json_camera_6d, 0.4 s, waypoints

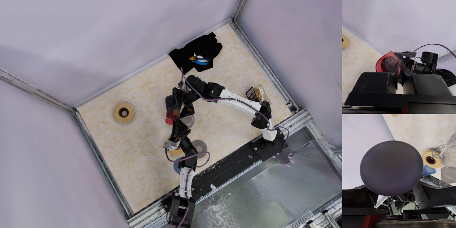R 20 -7 1220, -77 44 46, 62 33 71, 90. L 21 27 1177, -56 -83 -6, 58 -34 -74, 6. Camera 1441, 0 -20 -98
{"right": {"position": [0.020, -0.007, 1.220], "rotation": [-0.163, -0.834, 0.528, 0.621, 0.329, 0.712], "gripper": 0.090}, "left": {"position": [0.021, 0.027, 1.177], "rotation": [-0.591, 0.446, -0.672, 0.584, -0.337, -0.738], "gripper": 0.006}}

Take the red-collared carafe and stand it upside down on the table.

{"right": {"position": [0.010, -0.002, 1.221], "rotation": [-0.164, -0.846, 0.507, 0.606, 0.319, 0.728], "gripper": 0.091}, "left": {"position": [0.021, 0.027, 1.178], "rotation": [-0.591, 0.441, -0.675, 0.586, -0.341, -0.735], "gripper": 0.000}}
